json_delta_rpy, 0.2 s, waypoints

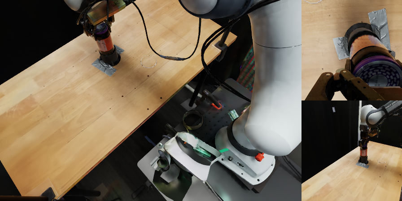R 674 114 155, -1 0 -100, 0 100 0, 71. Camera 61 362 770, 34 -29 -89, -65 -76 0

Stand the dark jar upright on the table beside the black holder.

{"arm": {"position": {"x": -4.5, "y": 36.4, "z": 44.7}, "rotation": {"roll": 0.2, "pitch": -0.6, "yaw": -0.1}, "grip": 0.35}}
